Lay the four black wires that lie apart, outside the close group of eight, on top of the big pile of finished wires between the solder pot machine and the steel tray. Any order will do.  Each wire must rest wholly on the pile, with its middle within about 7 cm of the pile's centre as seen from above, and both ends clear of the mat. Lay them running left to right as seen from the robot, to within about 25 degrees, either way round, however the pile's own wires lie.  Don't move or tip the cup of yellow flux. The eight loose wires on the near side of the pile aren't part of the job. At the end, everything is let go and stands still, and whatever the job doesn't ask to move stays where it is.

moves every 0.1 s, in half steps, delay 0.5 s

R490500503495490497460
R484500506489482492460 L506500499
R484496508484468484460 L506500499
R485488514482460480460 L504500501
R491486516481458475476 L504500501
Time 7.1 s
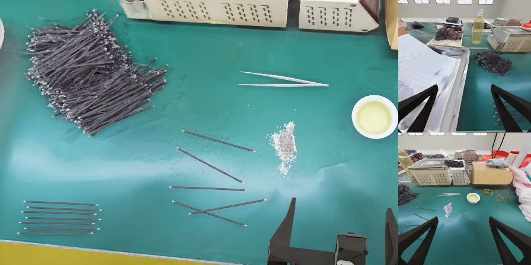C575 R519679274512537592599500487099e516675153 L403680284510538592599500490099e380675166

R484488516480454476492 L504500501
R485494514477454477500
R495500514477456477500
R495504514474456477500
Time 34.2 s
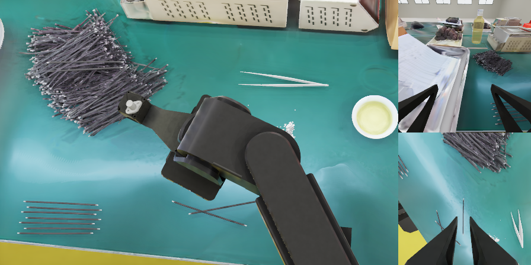C575 R479696292481597513547498588023e534643224 L403680284510538592599500490099e380675166

R529510501
R529510501
R526508501
R524506500
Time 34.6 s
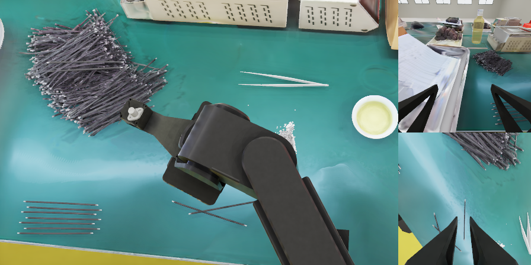C575 R478701290481598510545499589023e534643224 L403680284510538592599500490099e380675166

R524506500
R524506500
R524506500
R526506498
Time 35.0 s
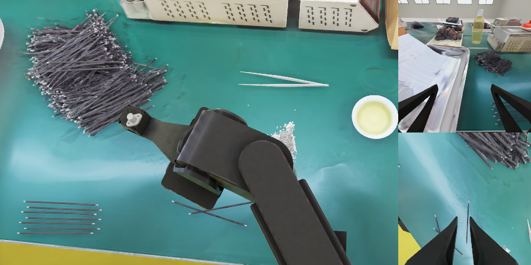C575 R478702290481598510546500589023e534643224 L403680284510538592599500490099e380675166

R523506499
R518506498
R514506498
R510506497
R510506497
R508504499
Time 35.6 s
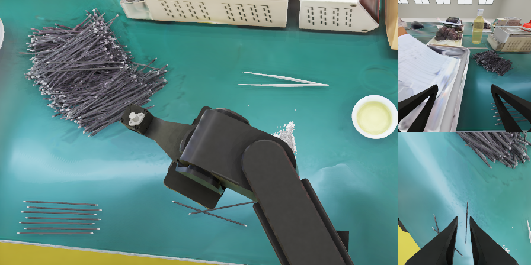C575 R479702291481598511546499589023e534643224 L403680284510538592599500490099e380675166

R506502499
R504502498
R504502498
R504502498
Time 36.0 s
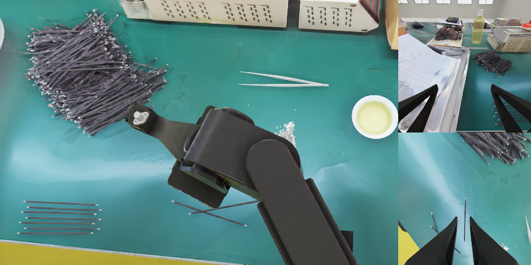C575 R480702291481598511547499588024e535642224 L403680284510538592599500490099e380675166

hold
R504502498
hold
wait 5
R498502499499500502495
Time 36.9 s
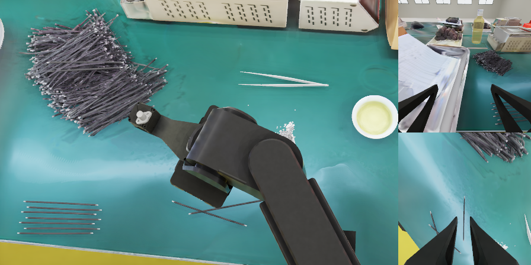C575 R481702291482598511547499588024e535642224 L403680284510538592599500490099e380675166

R498500499499500502495
R498500499500502500493
R498500499500502500493
R496500499502500501493
R490500498500498503494
R488500496499498502495
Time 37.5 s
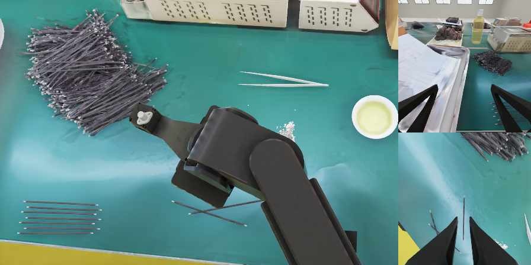C575 R481702291482598511547499588020e535642224 L403680284510538592599500490099e380675166

R488498496499498502495
R488498499500500503495
R487500498
R484476498
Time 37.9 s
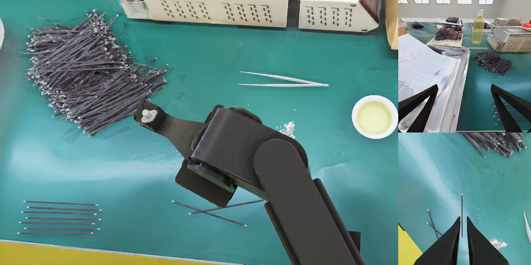C575 R482702291482598511548499588009e536642224 L403680284510538592599500490099e380675166

R481452499
R464424516505496503500
R443402533508496506506
R443420533509494509500e486466537
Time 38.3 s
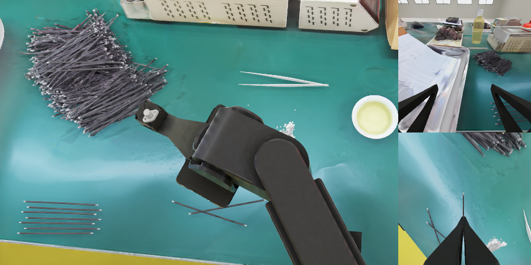C575 R483702291483598511548499587000e536642224 L403680284510538592599500490099e380675166

R444442527510492510500e487472530
R461472510506492502500
R468484504505494503500
R468482504504494505500
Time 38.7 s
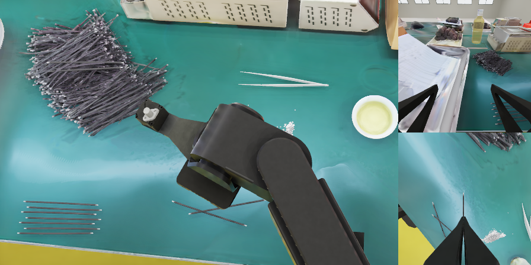C575 R484696290487599507551501586000e537641224 L403680284510538592599500490099e380675166

R468482504504496505500
R469484503502496504500
R474488502
R486490502
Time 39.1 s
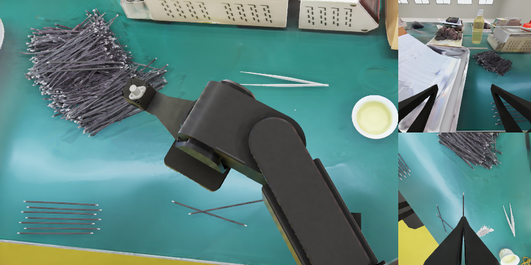C575 R481690293484598509550500587000e537637227 L403680284510538592599500490099e380675166

R498492503
R499494504
R500496503
hold
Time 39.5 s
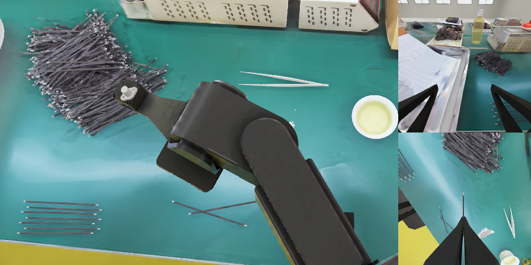C575 R478689293483598510548500588000e536638228 L403680284510538592599500490099e380675166

hold
hold
R480496515506494499500
R458492529511488498500
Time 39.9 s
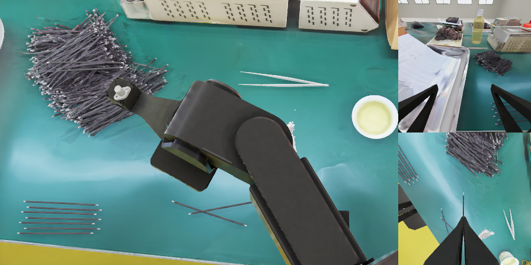C575 R477689293482598510548500588000e535637229 L403680284510538592599500490099e380675166

R437490544517480493500
R431494547520472492500
R440500543523470492500e453460543
R452504540522472489500
R459510537522472486500
R449510538521472491500
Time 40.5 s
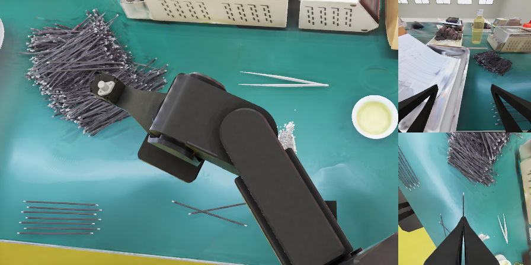C575 R470686298481597517540492591000e531634232 L403680284510538592599500490099e380675166

R444512539521472491500
R446516542521474491500
R457522536514482490500
R468528529509490491500
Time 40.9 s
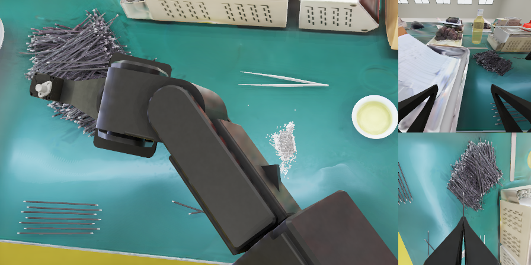C575 R457685307480593530518473595000e520627240 L403680284510538592599500490099e380675166

R484530523505498493500
R497532515499504494500
R506526512499504494500
R509522509
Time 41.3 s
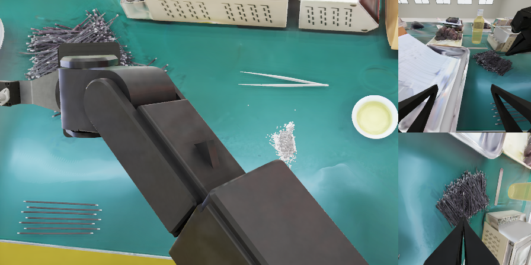C575 R444686315475589539498459591000e509621246 L403680284510538592599500490099e380675166

R508516506
R507514505
R505510503
R506506502
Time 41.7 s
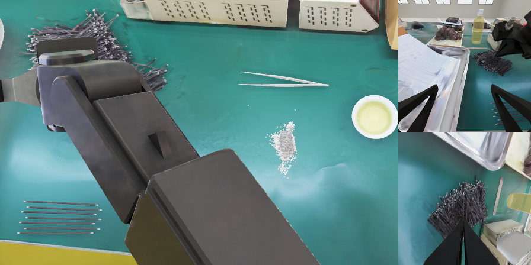C575 R439691318476588540496458591000e500619247 L403680284510538592599500490099e380675166

R504504501
R503504502
R503504502
R506504502
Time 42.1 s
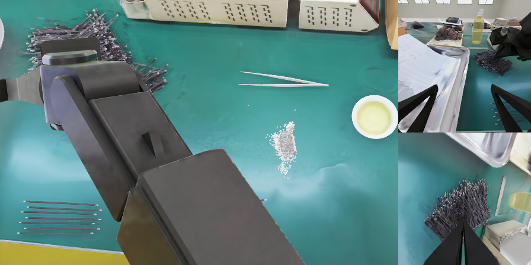C575 R440693318477589540497458591000e498618247 L403680284510538592599500490099e380675166

hold
hold
R504496498500500500520
R506490495500500500520
R523480477496498502513
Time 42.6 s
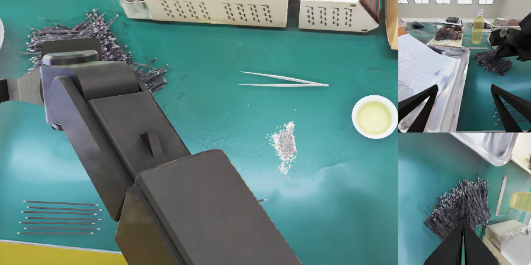C575 R440693319477589540496458591000e497618247 L403680284510538592599500490099e380675166

R545474463490498503500
R585482452484498501500
R595496435477496501500
R592504428474494502500
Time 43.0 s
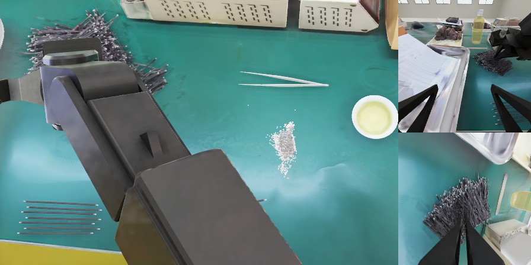C575 R440692318479589541495457590018e500619247 L403680284510538592599500490099e380675166

R587506429474492502500
R590508431473492500500
R597514431471494499500
R600520434475498497500
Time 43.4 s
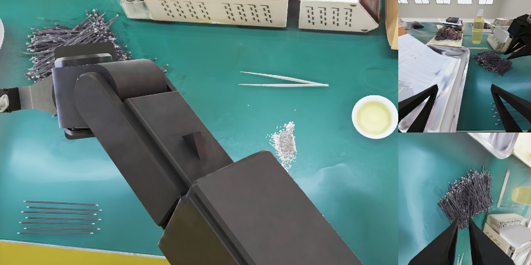C575 R451687309479593531492467594019e513620245 L403680284510538592599500490099e380675166

R599524433477498498500
R590530434483498500500
R585532442488500499500
R568532445493500500500
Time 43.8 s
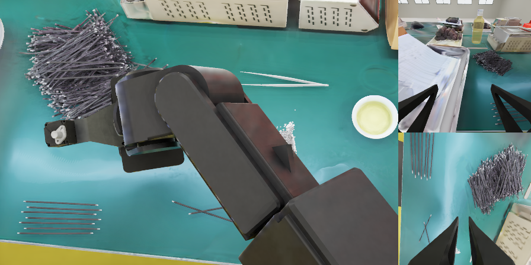C575 R467687295479597510484486598019e528621241 L403680284510538592599500490099e380675166

R554532455
R538532463
R531530473
R521528483
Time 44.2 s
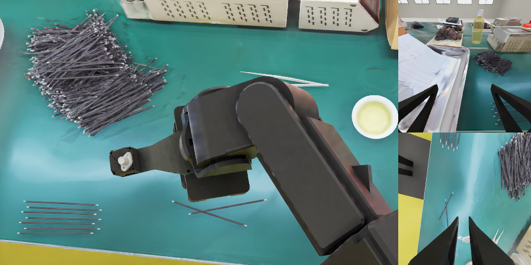C575 R484691285480598499482498598019e540622235 L403680284510538592599500490099e380675166

R517524490
R516522492
R514522490
R511522491
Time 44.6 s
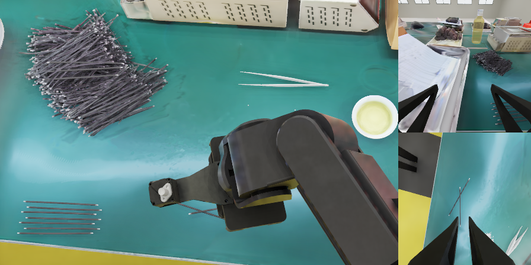C575 R490696279480598498481499598019e546625230 L403680284510538592599500490099e380675166

R510520490
R510518492e503498500
R509516491e502496501
R514514490
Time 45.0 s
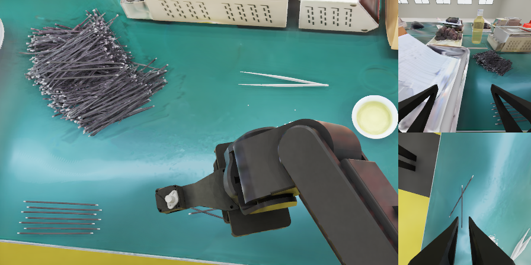C575 R491699278480598498481498598019e546626229 L403680284510538592599500490099e380675166

R512508496
R512508496
R512508496
R512508496
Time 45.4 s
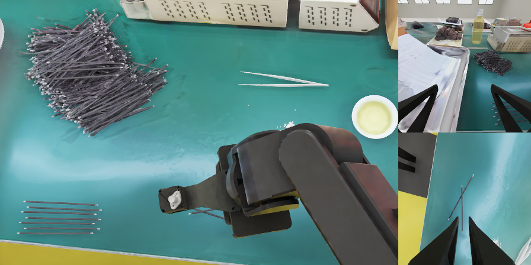C575 R491702277479598497482499598019e546626229 L403680284510538592599500490099e380675166

R515508496
R515508496
R510508497
R510508497
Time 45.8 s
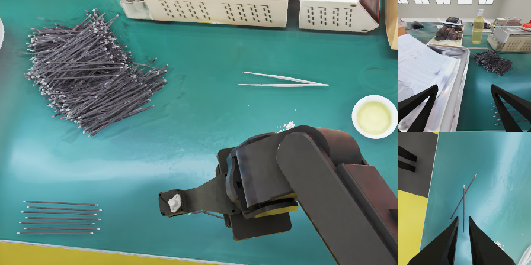C575 R491702278479598497481499598020e546626229 L403680284510538592599500490099e380675166

R508506499
R508506499
R508506499
R508506499
R511506498
R511506498
R508506499
R508506499
R507504500498502499495
R506502499498502499495
R506502499498502499493
R507504500498502499494
R507504500498502499494
R506504499498502499495
R504504498498502499495
R503502500500502500495
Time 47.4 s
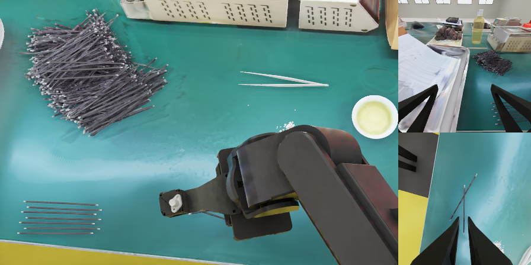C575 R491702277479598497481499598014e546626229 L403680284510538592599500490099e380675166

R502502497
R502502497
R498496496
R500490497500500500506
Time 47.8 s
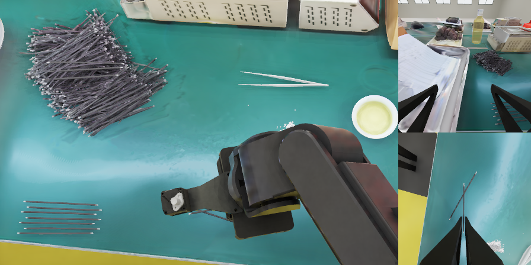C575 R491702278480598498482499598001e546626230 L403680284510538592599500490099e380675166

R497486500499506502500
R497484505500510503500
R500490510502514501500
R500494510500516503500
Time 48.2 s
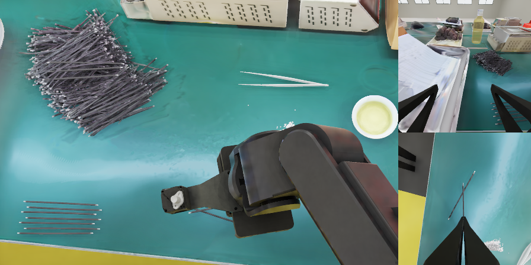C575 R492702278480598497483499598000e546626230 L403680284510538592599500490099e380675166

R501502506500512503500
R500508500500508503500
R501508498
R500504500
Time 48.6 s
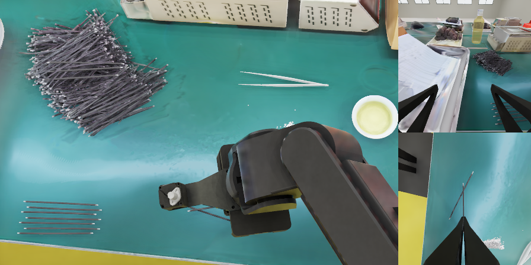C575 R491700279481598497489500599000e546626229 L403680284510538592599500490099e380675166

hold
hold
hold
hold
